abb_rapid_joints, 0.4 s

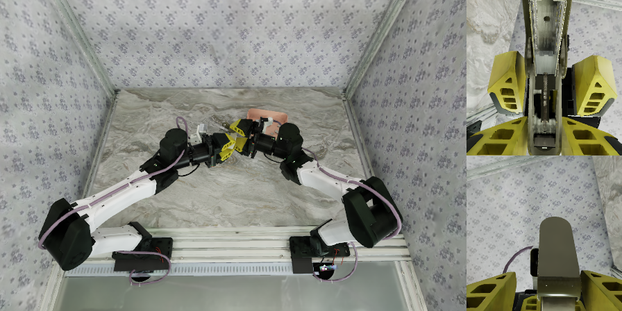R joints 31 80 40 39 -37 104, 300 -9 278, 38 92 -1, -21 8 -97, 50. L joints -41 69 44 15 27 -96, 253 -5 283, 39 -91 -17, 24 -8 97, 22. Camera -172 -6 948, 50 0 -86, -1 -100 0
T_ROB_R: MoveAbsJ [30.5,79.8,40.4,39.5,-36.6,103.5], vmax, fine, tool0;
T_ROB_R: g_MoveTo 50.1;
T_ROB_L: MoveAbsJ [-41.3,69.1,43.6,15.0,26.6,-96.3], vmax, fine, tool0;
T_ROB_L: g_MoveTo 21.7;

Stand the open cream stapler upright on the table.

T_ROB_R: MoveAbsJ [25.8,73.4,36.2,36.7,-41.0,103.3], vmax, fine, tool0;
T_ROB_R: g_MoveTo 50.4;
T_ROB_L: MoveAbsJ [-41.3,69.1,43.8,15.9,26.4,-96.7], vmax, fine, tool0;
T_ROB_L: g_MoveTo 13.5;
